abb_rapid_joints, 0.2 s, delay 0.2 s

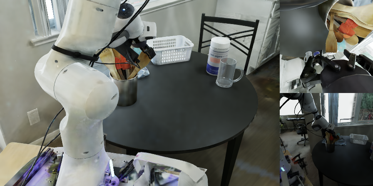R joints -34 24 41 -134 51 206 -18, 637 -63 284, 66 -10 -75, 49 81 33, 87. Camera -529 -253 828, 82 15 -55, 18 -98 1
MoveAbsJ [-34.4,24.2,41.1,-134.2,50.7,205.9,-18.3], vmax, fine, tool0;
g_MoveTo 86.9;

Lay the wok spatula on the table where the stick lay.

MoveAbsJ [-33.0,24.8,39.8,-133.2,52.1,205.3,-19.7], vmax, fine, tool0;
g_MoveTo 87.6;
